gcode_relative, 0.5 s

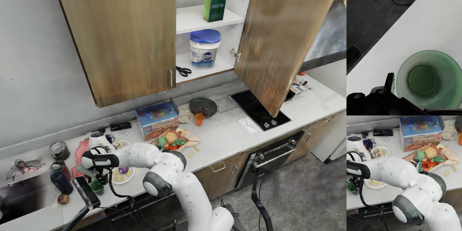R 509 465 88, -30 29 -91, 71 70 -1, 88. Camera -202 247 1251, 66 -26 -70, -36 -93 0

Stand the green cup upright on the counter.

G91 G1 X0.3 Y-0.6 Z0.0
